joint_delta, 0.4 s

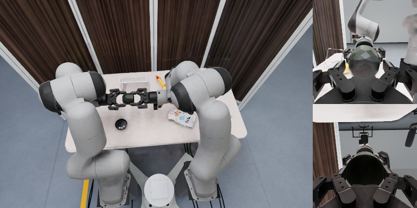R joints 34 22 -16 -138 110 92 -23, 420 130 199, 0 100 -1, -100 0 0, 71. L joints 2 25 23 -133 -72 73 116, 421 172 202, -1 -100 -1, -100 1 0, 81. Camera -192 21 1113, 52 -4 -85, -7 -100 0

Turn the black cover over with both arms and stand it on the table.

R539420491460450661543460 L508504544522605598520459
